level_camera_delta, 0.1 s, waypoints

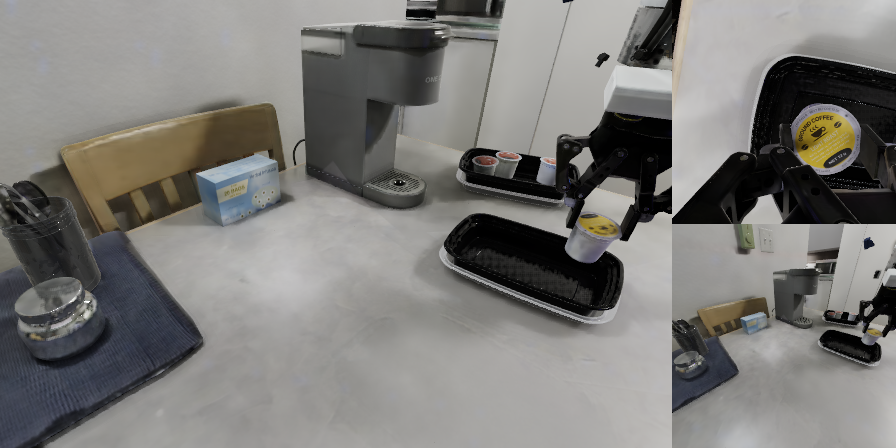R 303 232 371, -2 100 0, -90 -2 43, 50. Camera 357, 0 53 85, 100 0 0

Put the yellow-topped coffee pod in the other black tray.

R530490590499501498460
